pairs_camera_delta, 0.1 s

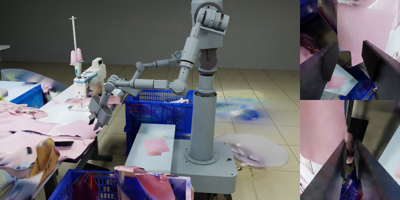R -219 13 2210, -50 83 26, 87 44 23, 12. L -323 147 1617, -39 70 61, -65 -67 36, 40. Base. Head 0 47. Camera 1088, 0 -94 -34

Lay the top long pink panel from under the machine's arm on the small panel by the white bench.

R: position x=+10 y=-8 z=-5 rotation rx=-0.1 ry=-0.1 rz=+0.1 grip=-12 | L: position x=+0 y=+0 z=+0 grip=+1 | base forward=+0 left=+0 turn_left=+0.0
